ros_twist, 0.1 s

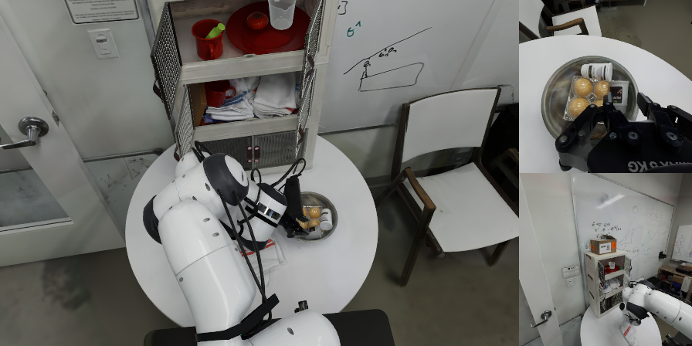R 520 -187 119, -2 -66 -75, -100 2 1, 45. Camera -118 18 1389, 56 -5 -83, -9 -100 0

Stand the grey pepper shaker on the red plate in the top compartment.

twist: {linear: {x: 0.004, y: -0.027, z: -0.045}, angular: {x: 0.01, y: 0.02, z: -0.07}}
gripper: {position: 0.045}
